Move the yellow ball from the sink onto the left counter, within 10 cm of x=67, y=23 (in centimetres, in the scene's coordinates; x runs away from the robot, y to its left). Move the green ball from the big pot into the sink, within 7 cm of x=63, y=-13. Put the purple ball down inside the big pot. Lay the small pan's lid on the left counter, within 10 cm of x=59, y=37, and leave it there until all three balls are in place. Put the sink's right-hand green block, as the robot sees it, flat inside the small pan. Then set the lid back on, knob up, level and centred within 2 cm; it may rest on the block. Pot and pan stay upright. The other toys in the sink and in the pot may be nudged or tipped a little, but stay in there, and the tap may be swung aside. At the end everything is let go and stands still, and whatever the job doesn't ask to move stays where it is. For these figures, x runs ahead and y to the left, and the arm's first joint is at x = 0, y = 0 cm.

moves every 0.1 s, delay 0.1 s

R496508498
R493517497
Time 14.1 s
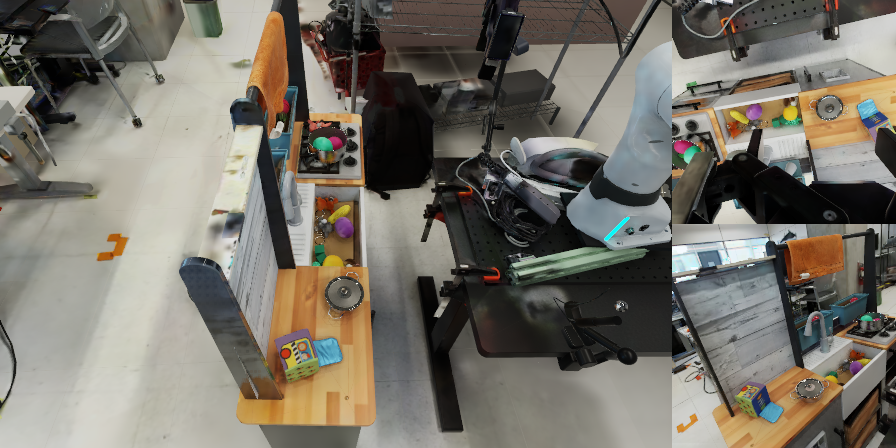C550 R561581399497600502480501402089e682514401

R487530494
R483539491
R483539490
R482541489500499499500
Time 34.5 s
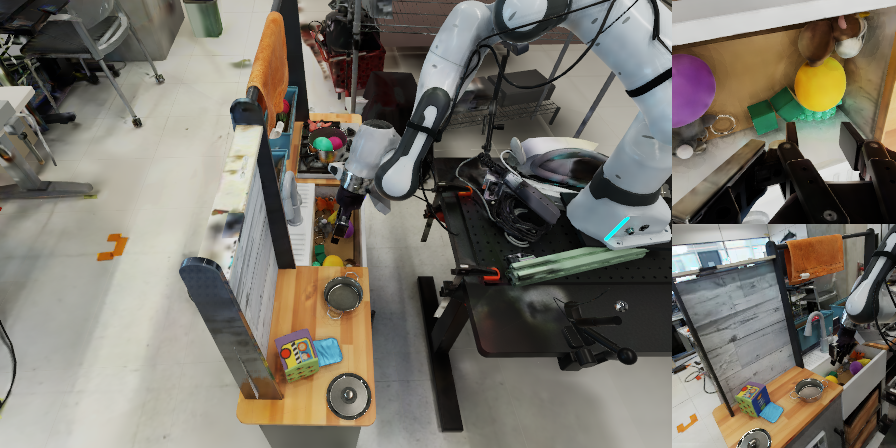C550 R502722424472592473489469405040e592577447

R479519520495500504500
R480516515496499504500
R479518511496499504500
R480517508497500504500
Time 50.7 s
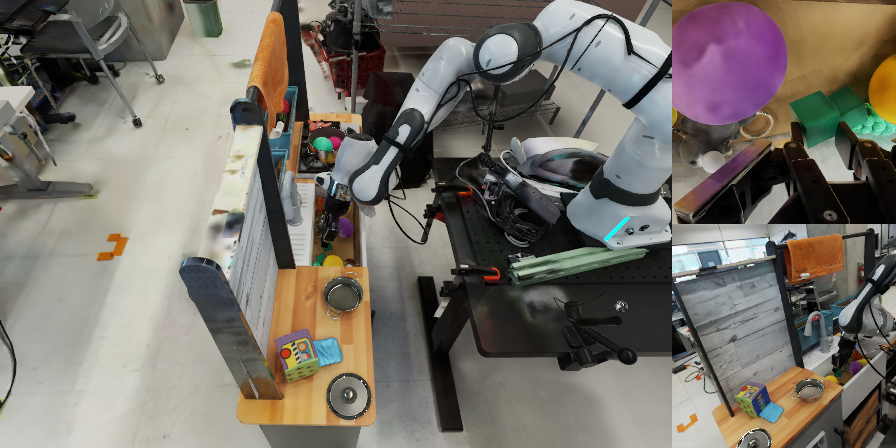C550 R495739432475592469510470405033e591598447

R503504494495480503490
R503506493495483502490
R504507493496485502490
R503508494497490501490
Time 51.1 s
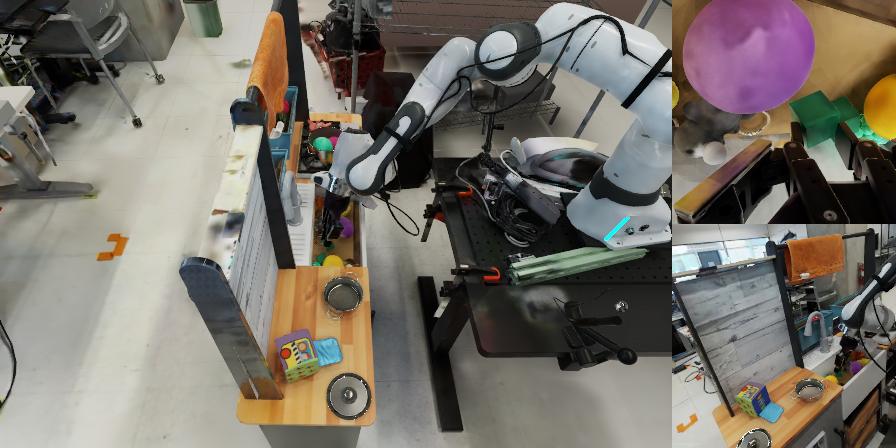C550 R496739432478590462526468409033e594601451

R502508493498494500490
R502507493498497499490
R502506492
R502504493
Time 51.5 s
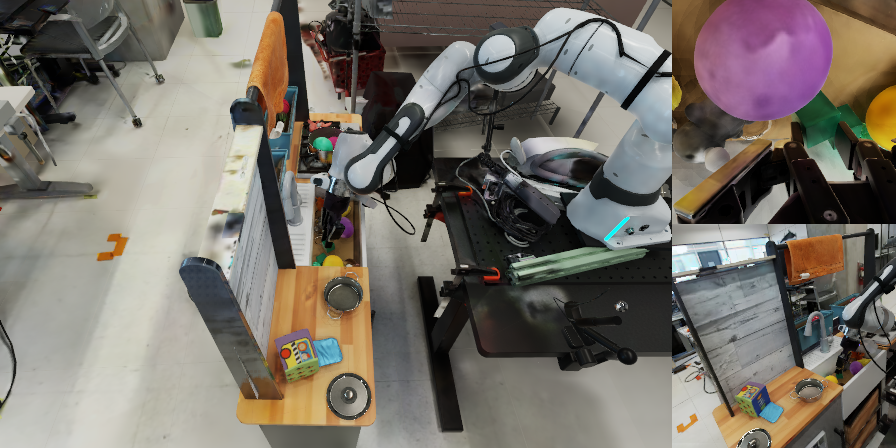C550 R496741432479589459531467411033e595604452

R502503493e496500494
R502502493e496499495
R502502493
R501502494
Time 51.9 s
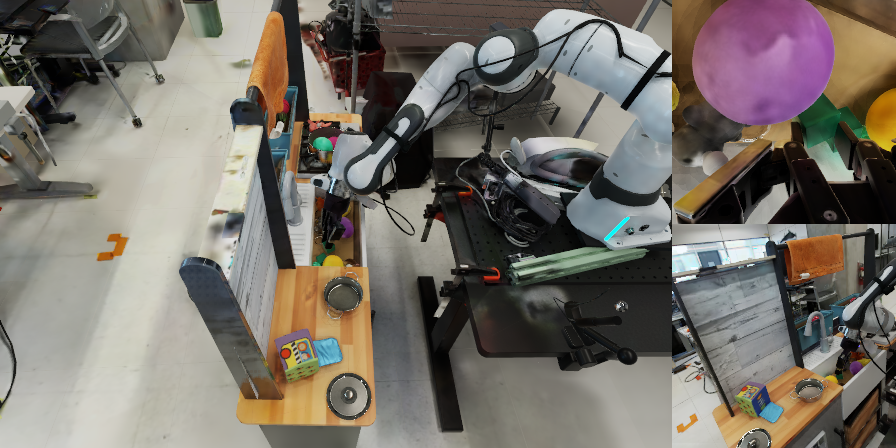C550 R496741431480589459533466412033e594605451

R500501496
hold
hold
R501501502
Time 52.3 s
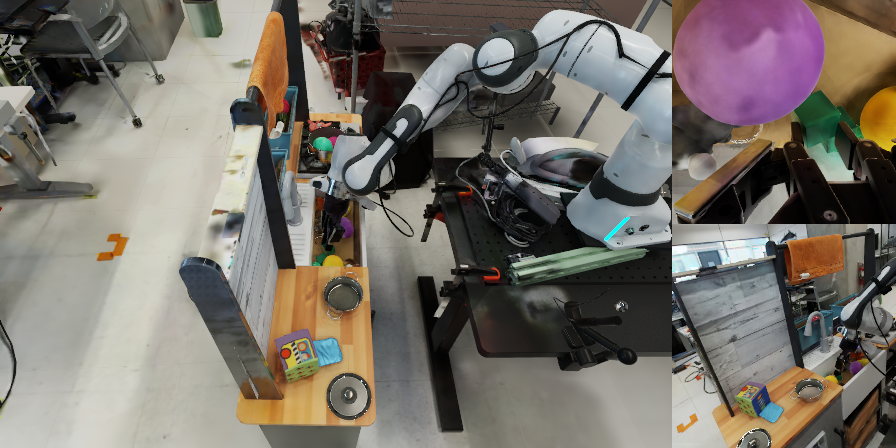C550 R496742430480589458532465412033e594605450

R501500502
hold
hold
hold
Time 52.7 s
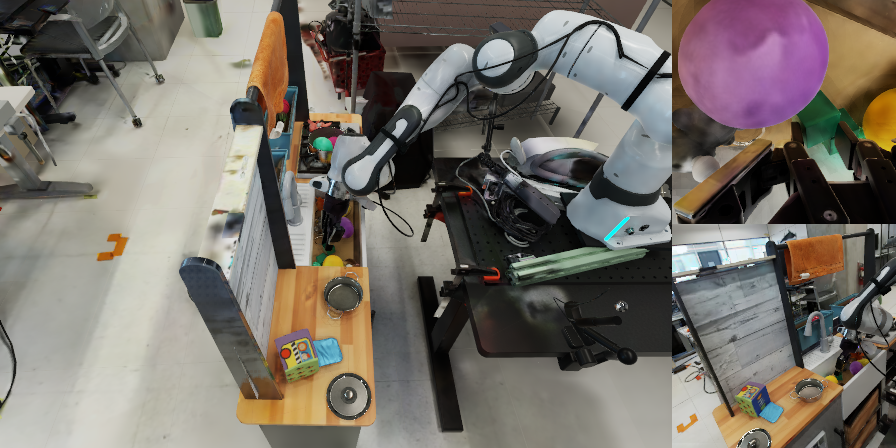C550 R496742430481589458532465412033e594605450

hold
R501499500500500500519
R501499500500500500519
R501499500500500500519
R501499500500500500510
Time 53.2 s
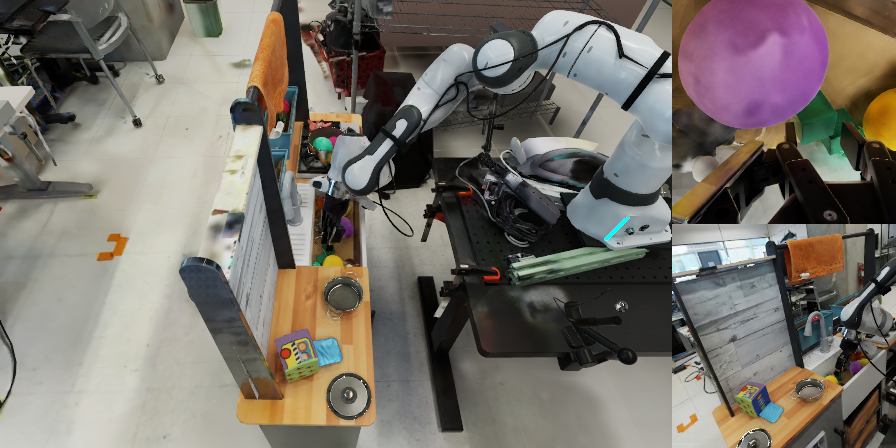C550 R496742430481589458532465412052e593605450

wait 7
R502500499505498500500
R503501498509495500500
R504502498514493500500
R504502497517491499500
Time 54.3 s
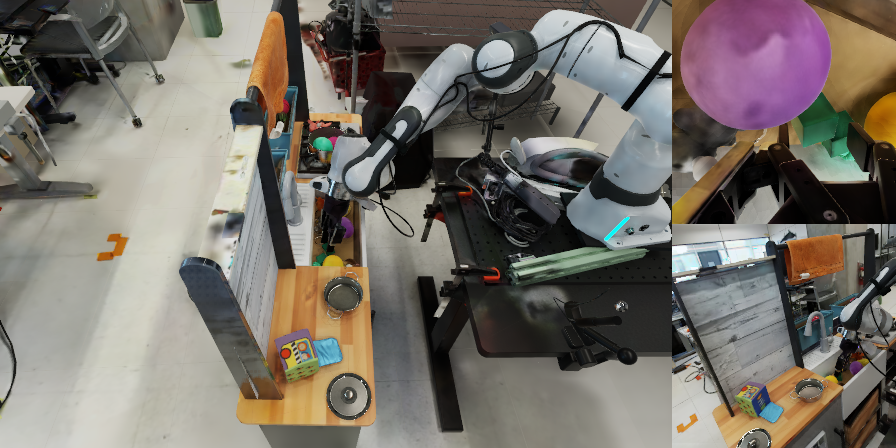C550 R497743430481590462535470411052e592604448

R504501498519491499500
R504500499519492499500
R504500500518493499500
R505501501516494499500
